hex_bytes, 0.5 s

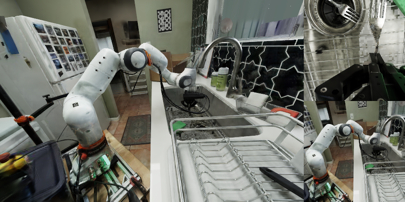R 252 510 802, -1 100 -3, -99 0 15, 5. Camera 627, -5 44 90, 99 12 0

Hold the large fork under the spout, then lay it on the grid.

7FB80D9727FF7FD7F6FED
